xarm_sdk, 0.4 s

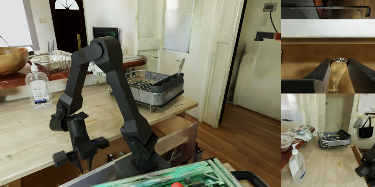R 167 139 -49, -29 2 -96, 1 100 1, 18. Camera -337 258 451, 75 -54 -39, -58 -81 0
arm.set_servo_cartesian([167.4, 138.7, -48.9, 179.1, -16.8, 179.9])
arm.set_gripper_position(179)

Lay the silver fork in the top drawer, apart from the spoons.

arm.set_servo_cartesian([167.4, 137.8, -76.0, 179.4, -12.6, 179.9])
arm.set_gripper_position(0)
